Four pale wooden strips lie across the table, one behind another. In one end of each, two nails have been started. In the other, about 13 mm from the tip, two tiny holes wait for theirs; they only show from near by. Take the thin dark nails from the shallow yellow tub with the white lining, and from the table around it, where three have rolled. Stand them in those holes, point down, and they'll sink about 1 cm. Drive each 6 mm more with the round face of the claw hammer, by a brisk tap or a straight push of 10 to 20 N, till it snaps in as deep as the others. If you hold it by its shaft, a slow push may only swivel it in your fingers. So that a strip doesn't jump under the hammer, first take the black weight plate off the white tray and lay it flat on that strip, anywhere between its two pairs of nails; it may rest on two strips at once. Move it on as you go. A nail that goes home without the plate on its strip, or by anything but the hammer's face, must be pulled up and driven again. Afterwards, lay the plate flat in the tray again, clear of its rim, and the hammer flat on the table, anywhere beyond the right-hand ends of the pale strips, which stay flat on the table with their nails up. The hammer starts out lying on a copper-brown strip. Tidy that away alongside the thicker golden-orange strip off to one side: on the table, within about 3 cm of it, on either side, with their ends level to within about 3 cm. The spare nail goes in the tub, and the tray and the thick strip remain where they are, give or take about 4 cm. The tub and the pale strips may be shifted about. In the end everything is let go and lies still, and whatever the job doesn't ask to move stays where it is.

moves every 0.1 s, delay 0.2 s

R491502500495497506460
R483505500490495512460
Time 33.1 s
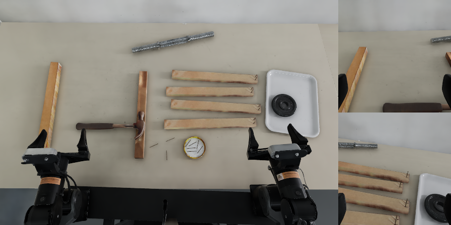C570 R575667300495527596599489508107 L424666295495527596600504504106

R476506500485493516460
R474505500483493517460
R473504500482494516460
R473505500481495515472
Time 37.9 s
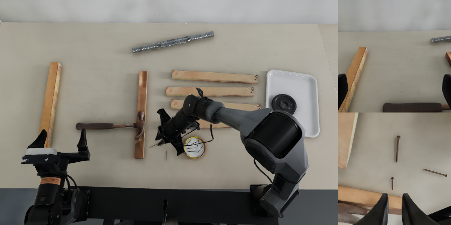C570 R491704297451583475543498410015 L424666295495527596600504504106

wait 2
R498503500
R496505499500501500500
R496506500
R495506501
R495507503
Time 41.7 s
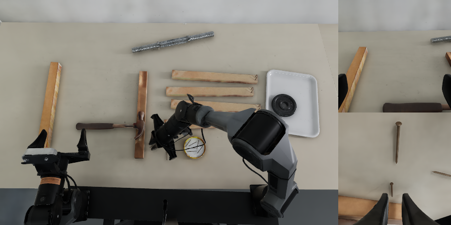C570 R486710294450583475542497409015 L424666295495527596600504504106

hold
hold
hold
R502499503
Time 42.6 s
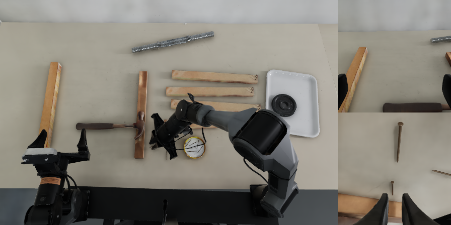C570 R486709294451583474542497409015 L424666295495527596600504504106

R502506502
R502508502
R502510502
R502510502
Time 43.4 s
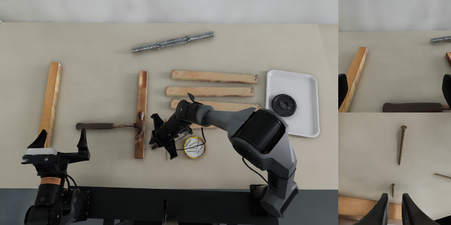C570 R486710294450583474544498410015 L424666295495527596600504504106

R502507503
R502506503
R502504502
R502502501
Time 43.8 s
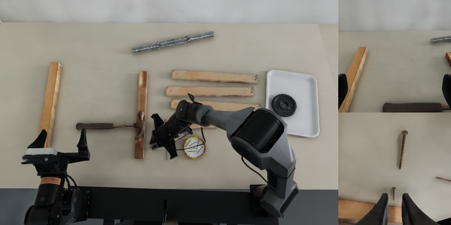C570 R486711295450583474543497410015 L424666295495527596600504504106

R502502500
R502502500
R502502499
R501502499
R501502499
R502502499
R501502499
R501502499500500500485
R501501499500500500485
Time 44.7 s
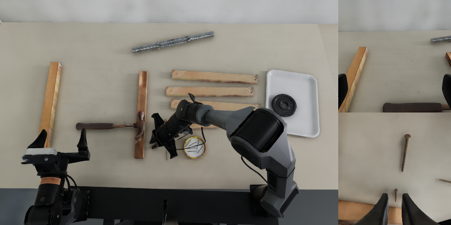C570 R486711295450583474542497409015 L424666295495527596600504504106

R502501497
R502501496
R502501496
R502501496
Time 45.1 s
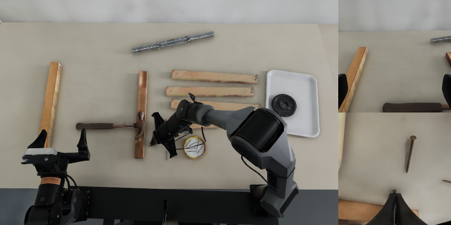C570 R486711296449583476541499409000 L424666295495527596600504504106

R502501496
R502501496
R502495496
R502489496
R501482497
R499474497
R497476499
R495481500
R494486501
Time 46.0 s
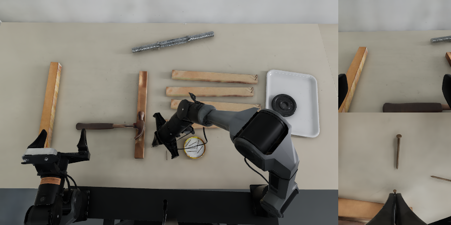C570 R488709295452584475541496409000 L424666295495527596600504504106

R493487502
R493487502501499503500
R493487502501499503500
R494489502
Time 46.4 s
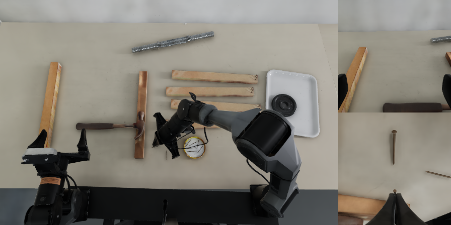C570 R488708294452584474541496409000 L424666295495527596600504504106

R495492502
R497496501
hold
hold
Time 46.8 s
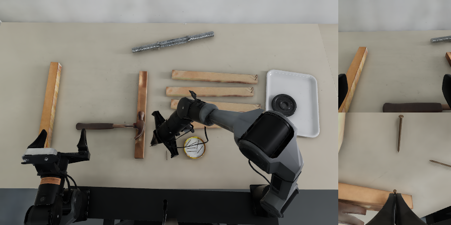C570 R487705295450583475542498409000 L424666295495527596600504504106

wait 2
R502498501506495499500
R504495503513491499500
R505494505519487499500
R506495507521486499500
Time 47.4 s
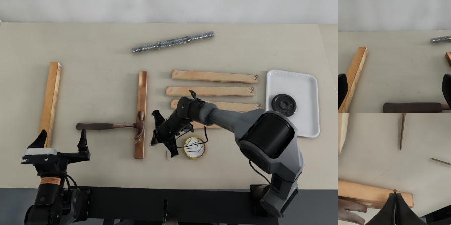C570 R487704295451584476545501411000 L424666295495527596600504504106

R508497506522486498500
R509498505521486497500
R509499505521485497500
R509498506522485498500
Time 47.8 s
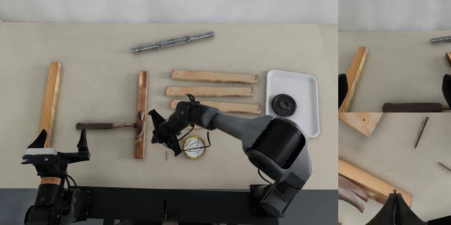C570 R488701297455588488559519421000 L424666295495527596600504504106

R509498506522484498500
R508498507522484498500
R507498507521484498500
R507497507521484498500
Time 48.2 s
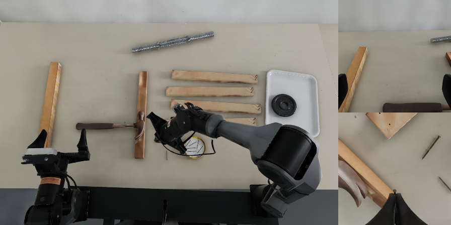C570 R490699298457590500571534439000 L424666295495527596600504504106

R507497507521483498500
R507497507521483498500
R507497507521483498500
R507497507521482498500
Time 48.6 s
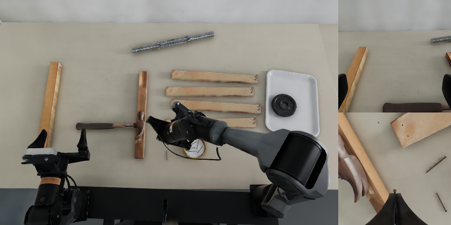C570 R493697300458590512581543461000 L424666295495527596600504504106

R507497507521482499500
R506497507521482499500
R506497506520482499500
R505496506520481498500
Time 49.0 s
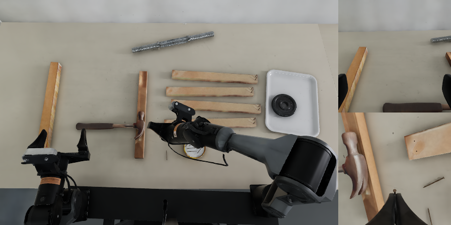C570 R495696302457587522587547486000 L424666295495527596600504504106

R505496506520481498500
R505496506520480499500
R505497506520480499500
R505497506519480499500
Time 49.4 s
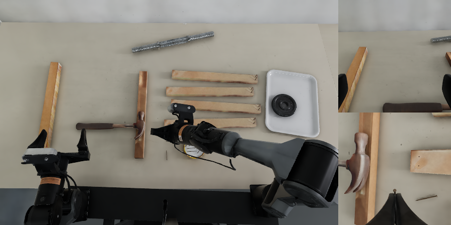C570 R497695304453583530588545513000 L424666295495527596600504504106

R506497507519480499500
R507497507519480499500
R507497507518480499500
R507497507518480499500
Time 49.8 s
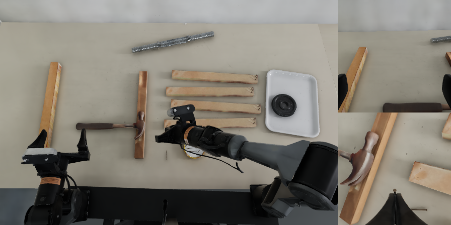C570 R499694305448578535584538540000 L424666295495527596600504504106

R507498506518479500500
R507499505517478500500
R507499505516478500500
R507500505516478500500
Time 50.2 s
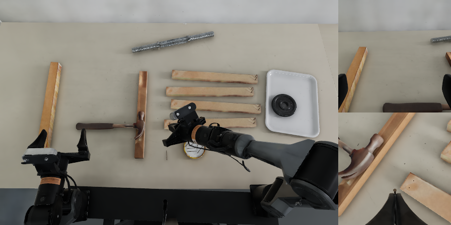C570 R502694308441572537573527562000 L424666295495527596600504504106

R508503504515477500500
R509506503514476500500
R509509502512476501500
R509510501510475501500
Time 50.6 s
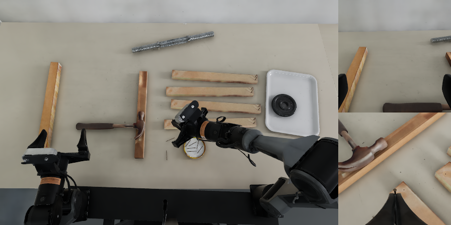C570 R505693312433566535556514581000 L424666295495527596600504504106

R509510499508476502500
R507508499507478503500
R504505500506481504500
R500504501504485505500
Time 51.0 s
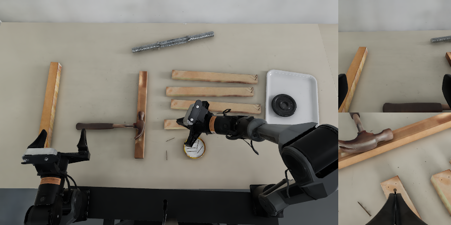C570 R509697313426563523534506594000 L424666295495527596600504504106

R498505500503487505500
R497506500502489505500
R498507500502489504500
R498505500502491504500
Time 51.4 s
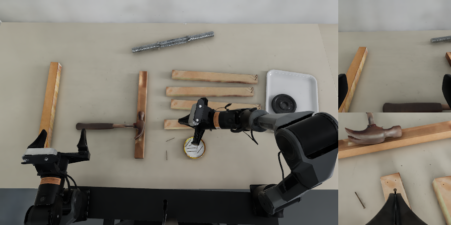C570 R510699314422560515521503598000 L424666295495527596600504504106

R498502499501494503500
R497500497500496503500
R497499498499498503500
R498499498499499503500
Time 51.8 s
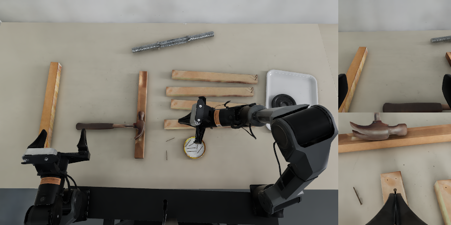C570 R510700315420559511514501599000 L424666295495527596600504504106

R498499498499499503500
R499500498
hold
hold
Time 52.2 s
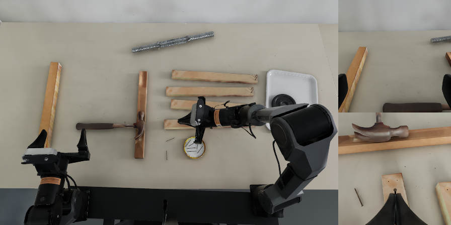C570 R509700314419558510513501599000 L424666295495527596600504504106

hold
hold
R493502501
R487504503
